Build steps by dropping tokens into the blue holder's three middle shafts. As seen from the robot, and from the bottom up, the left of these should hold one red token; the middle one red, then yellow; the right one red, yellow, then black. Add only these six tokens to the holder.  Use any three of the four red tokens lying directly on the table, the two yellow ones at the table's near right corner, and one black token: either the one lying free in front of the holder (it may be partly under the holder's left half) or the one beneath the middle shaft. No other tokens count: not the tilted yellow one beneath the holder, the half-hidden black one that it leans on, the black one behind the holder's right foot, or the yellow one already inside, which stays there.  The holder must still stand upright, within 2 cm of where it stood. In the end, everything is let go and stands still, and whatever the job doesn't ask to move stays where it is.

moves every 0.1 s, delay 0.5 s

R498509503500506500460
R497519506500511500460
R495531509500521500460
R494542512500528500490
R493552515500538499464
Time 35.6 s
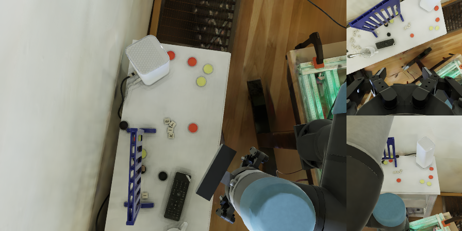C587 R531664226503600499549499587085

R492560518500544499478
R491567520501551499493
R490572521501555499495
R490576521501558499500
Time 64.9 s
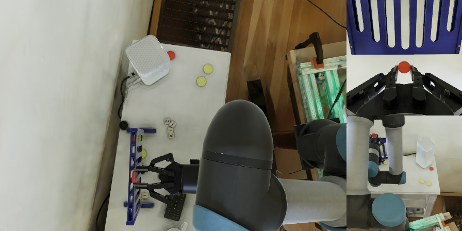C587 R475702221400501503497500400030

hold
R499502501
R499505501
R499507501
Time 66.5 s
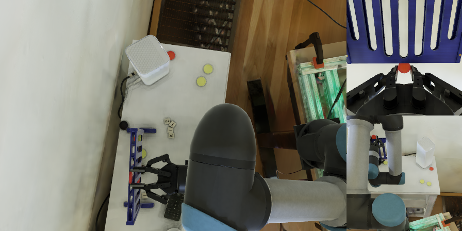C587 R472706221400499503497500400030

R500500501500500500514
R500500501500500500511
R500500500500500500511
R501500500500500500511
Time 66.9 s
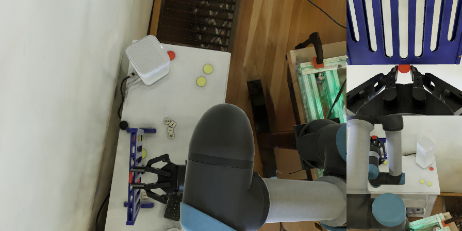C587 R472707221400499503497500400030

R501500500500500500511
hold
hold
hold
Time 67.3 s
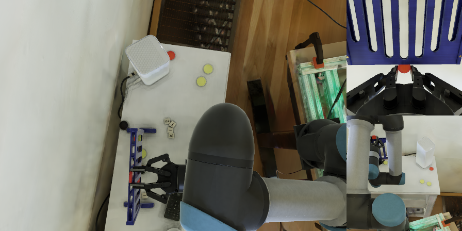C587 R472707221400499503497500400030

hold
hold
hold
hold
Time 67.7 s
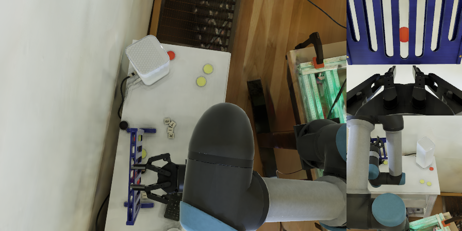C587 R472707221400498503497500400041

hold
hold
R503496500
R506492499
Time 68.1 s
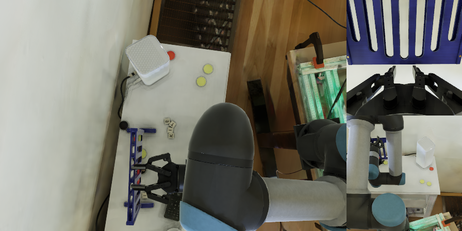C587 R473707221400499503497500400041

R510488504501498496500
R513484509502497492500
R514483522504495487500
R514483533505494482500
R517488548506492477500
R520493560507491473500
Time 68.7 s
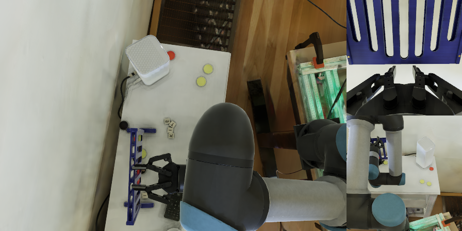C587 R473707221400499503497500400041

R527503571507489470500
R532512578507489469500
R538523581507488468500
R542532582507488469500
